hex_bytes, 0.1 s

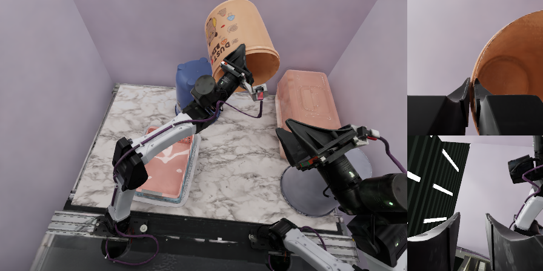R 178 355 248, -49 -28 82, -14 96 25, 38. L 130 416 579, 64 -46 62, 37 89 28, 8. Camera 939, 2 84 54, 100 -2 0

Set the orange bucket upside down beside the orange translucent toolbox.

8008008008008008009518508718157E2859852FFF
